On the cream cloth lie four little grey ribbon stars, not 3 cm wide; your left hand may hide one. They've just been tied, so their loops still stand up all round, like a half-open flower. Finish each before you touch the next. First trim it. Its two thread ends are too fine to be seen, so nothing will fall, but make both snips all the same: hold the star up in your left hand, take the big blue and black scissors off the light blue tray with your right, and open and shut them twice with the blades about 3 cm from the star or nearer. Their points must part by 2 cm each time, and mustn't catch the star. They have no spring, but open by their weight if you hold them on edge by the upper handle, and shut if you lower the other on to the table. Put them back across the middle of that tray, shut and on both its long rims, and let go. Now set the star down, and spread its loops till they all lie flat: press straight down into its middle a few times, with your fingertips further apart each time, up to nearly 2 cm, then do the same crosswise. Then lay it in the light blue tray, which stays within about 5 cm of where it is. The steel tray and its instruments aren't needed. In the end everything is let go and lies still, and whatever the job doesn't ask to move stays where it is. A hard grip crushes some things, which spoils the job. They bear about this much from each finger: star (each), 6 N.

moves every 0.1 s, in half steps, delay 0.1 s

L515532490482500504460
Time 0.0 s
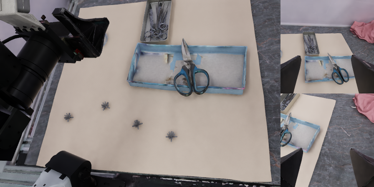C557 R551617331486519597599500515087 L452589350537501593590476465087

L529562478465502511460
L548602466442502516464
L547624460428496521490
L539628459422488524494
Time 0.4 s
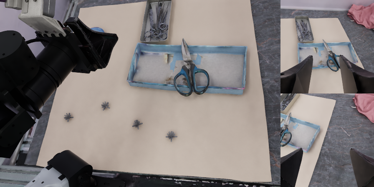C557 R551617331486519597599500515087 L460600346543521588589474463043

L535630455422484524500
L532630453422484524500
L536626451422486522500
L542620450424488520500
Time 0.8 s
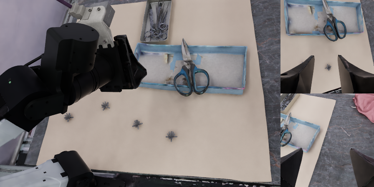C557 R551617331486519597599500515087 L469623339535562570594476475040

L551614445423492516500
L561612442423494512500
L567608439423496510500
L562588450436498504500
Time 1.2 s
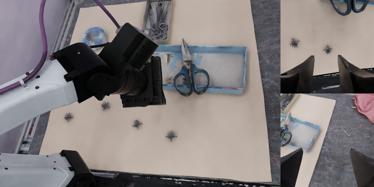C557 R551617331486519597599500515087 L475647333519590539598485488040

L557574456448498501500
L539550471466498500500
L528536484478498503500
L519522491486500504500
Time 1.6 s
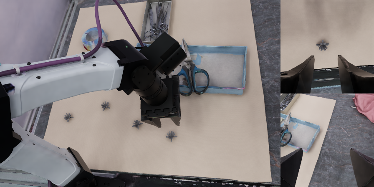C557 R551617331486519597599500515087 L479662326511599513599490494040

L514514496492500503500
L514500500
L517490504
L517486504
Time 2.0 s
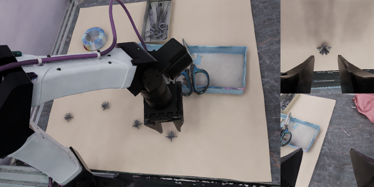C557 R551617331486519597599500515087 L479667325506600508600494495040

L515486504
L515486504
L515486504
L512488502
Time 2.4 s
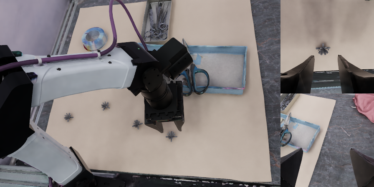C557 R551617331486519597599500515087 L480666325507599508600493495040

L506492499
hold
L496500497
L496500499
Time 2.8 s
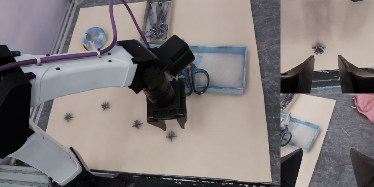C557 R551617331486519597599500515087 L482665326509599509599491494040

L496500499
L496500499
hold
hold
hold
